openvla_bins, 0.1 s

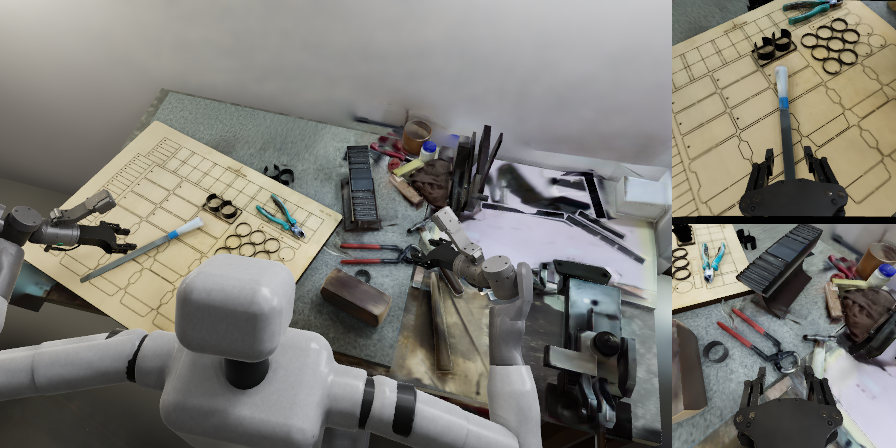R 215 62 1258, -46 -19 87, 79 -53 30, 53. L -518 38 1283, 57 12 82, 52 72 -46, 43. Camera 1194, 0 -54 -84

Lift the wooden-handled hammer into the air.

138 134 140 125 132 136 192 128 128 128 128 128 128 152
